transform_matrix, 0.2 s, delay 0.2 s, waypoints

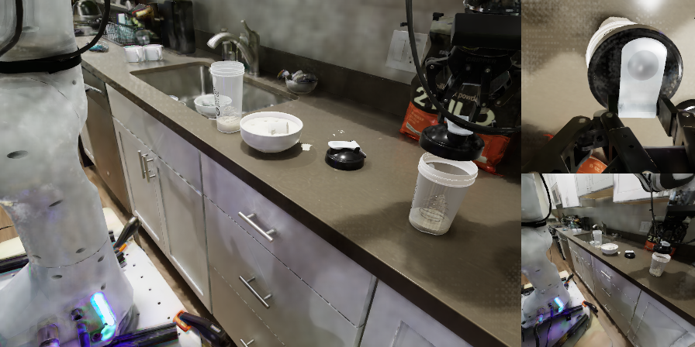R 560 -273 210, 14 8 -99, -54 84 0, 42. Camera -30 -484 416, 55 66 -51, 78 -63 2
matrix: -0.834 -0.535 0.136 0.560 -0.529 0.845 0.081 -0.273 -0.159 -0.005 -0.987 0.210; gripper: 0.042

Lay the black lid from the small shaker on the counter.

matrix: -0.837 -0.534 0.119 0.562 -0.528 0.846 0.078 -0.276 -0.142 0.003 -0.990 0.212; gripper: 0.001
